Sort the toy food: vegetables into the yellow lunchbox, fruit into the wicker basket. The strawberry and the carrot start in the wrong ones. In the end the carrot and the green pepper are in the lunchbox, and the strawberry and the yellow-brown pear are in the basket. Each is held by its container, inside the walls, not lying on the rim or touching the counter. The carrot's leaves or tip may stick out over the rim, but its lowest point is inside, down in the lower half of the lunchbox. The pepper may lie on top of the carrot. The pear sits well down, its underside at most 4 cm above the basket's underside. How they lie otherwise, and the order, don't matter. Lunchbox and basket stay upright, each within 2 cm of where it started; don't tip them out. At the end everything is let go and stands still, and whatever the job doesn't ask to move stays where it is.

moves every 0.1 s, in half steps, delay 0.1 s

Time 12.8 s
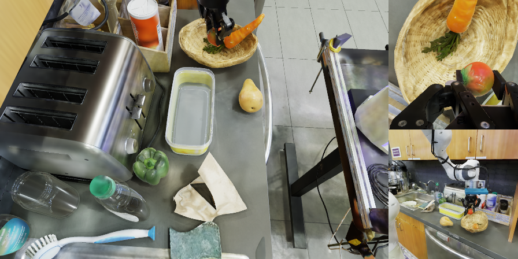C563 R515629388509599506552501415041e601498346

R473562529502490502490
R476554525502490502490
R475546519501492504490
R476538515501492504490
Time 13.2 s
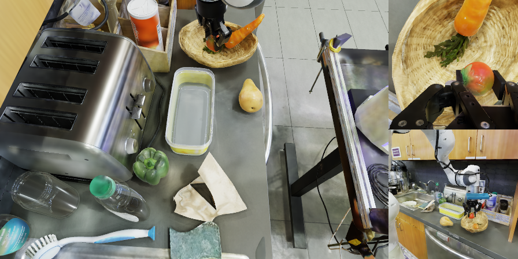C563 R515637390510599508554501416041e596501347

R477534513499494504490
R477532511499494504490
R477530511499494506490
R477530511499494506490
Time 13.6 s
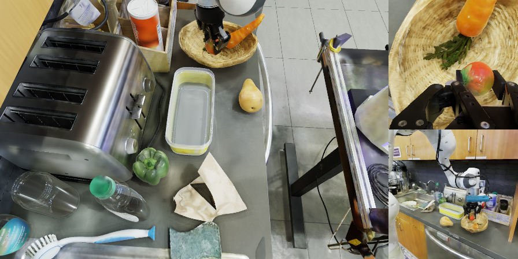C563 R515640390510599508554501416041e593502348

R477530509499494506490
R480524508499494506490
R478520507497494505490
R480514506497494505490
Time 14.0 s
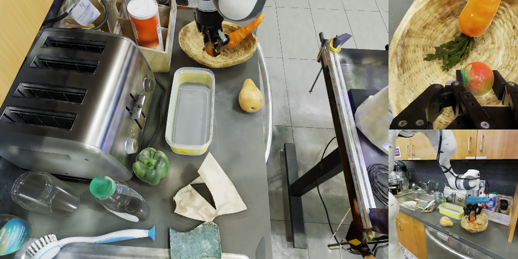C563 R515642391510599509554502416041e592503348

R480512506497494505490
R478510505497494505490
R478510505497494505490
R481510504497496503490
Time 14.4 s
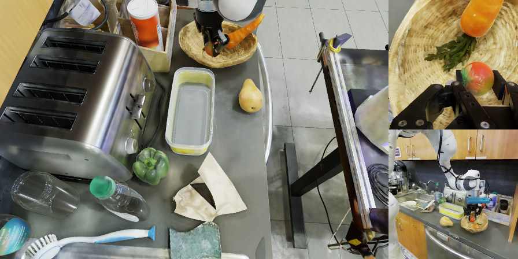C563 R514643391509599509556502417041e591503348

R486510499
R490508498
R495504497
hold
